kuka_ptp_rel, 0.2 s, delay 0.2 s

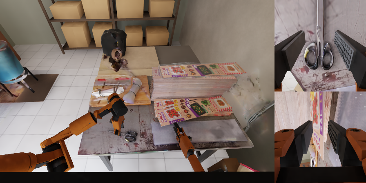R joints 82 -81 -100 -84 -11 1 107, 460 -246 63, 95 15 -27, -27 -7 -96, 26. L joints -114 -98 147 -82 -17 102 -136, 437 107 51, 0 0 -100, 97 -23 0, 48. Torso joints 90. Base. Camera 57 2 834, 68 0 -74, 0 -100 0

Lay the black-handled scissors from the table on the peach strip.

R: PTP_REL {A1 0.56, A2 -0.34, A3 0.13, A4 1.00, A5 -0.16, A6 -0.70, A7 0.01}
R: GRIP(26.1)
L: PTP_REL {A1 0.18, A2 0.00, A3 0.07, A4 0.50, A5 0.16, A6 -0.53, A7 0.07}
L: GRIP(49.6)
